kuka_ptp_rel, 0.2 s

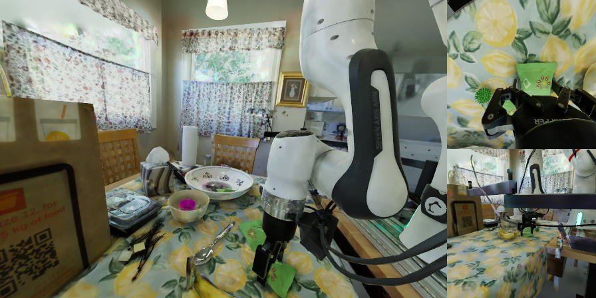R joints 2 34 -4 -155 -15 190 47, 349 12 2, 1 0 -100, 54 84 1, 88. Camera 439 352 370, 15 -97 -21, -98 -17 8

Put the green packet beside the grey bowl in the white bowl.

PTP_REL {A1 0.00, A2 -0.05, A3 0.01, A4 -0.02, A5 0.01, A6 -0.03, A7 0.00}
